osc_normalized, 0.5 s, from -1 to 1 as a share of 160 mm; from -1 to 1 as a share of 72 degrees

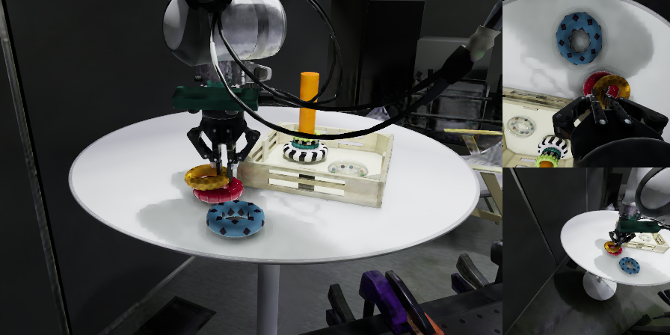R 573 182 44, -2 -1 -100, 47 88 -2, 15. Camera -159 380 366, 88 -30 -38, -32 -95 1

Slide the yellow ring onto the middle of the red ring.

[-0.004, 0.002, 0.000, 0.003, 0.001, -0.003, -0.01]
